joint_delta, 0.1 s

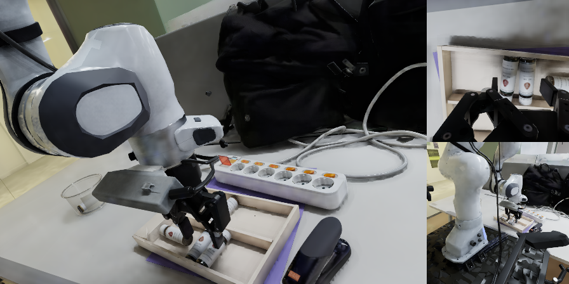R joints -14 27 3 -155 3 182 -6, 366 -77 45, 0 0 -100, 14 99 0, 64. Camera 94 -331 351, 79 50 -37, 41 -86 -30

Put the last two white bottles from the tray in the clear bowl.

R503522498509500514500499
